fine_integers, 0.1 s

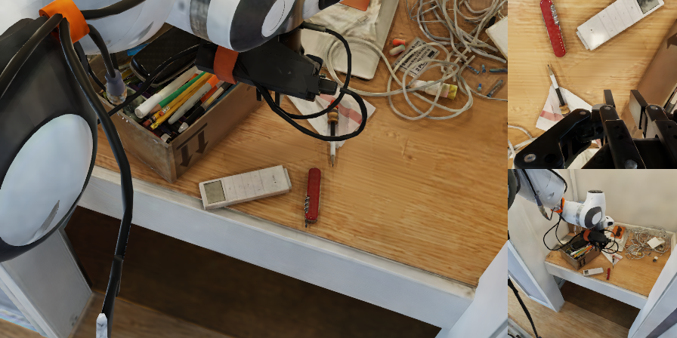R 621 -48 153, 2 -1 -100, -10 99 -1, 22. Camera 85 -266 930, 46 21 -86, 41 -91 0
62056,-4767,15273,-1591,31211,-163,2198

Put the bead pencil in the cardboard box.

64940,-10844,10936,-4726,31135,-12,2152
